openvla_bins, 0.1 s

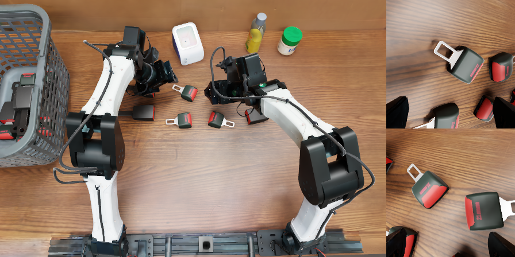R 75 -120 892, -49 -11 86, 87 -18 47, 68. L -87 -143 900, 47 14 87, 85 -34 -40, 71. Camera 888, 1 -35 -94

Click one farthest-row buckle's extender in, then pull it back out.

123 123 126 137 126 119 177 123 127 128 122 123 116 188
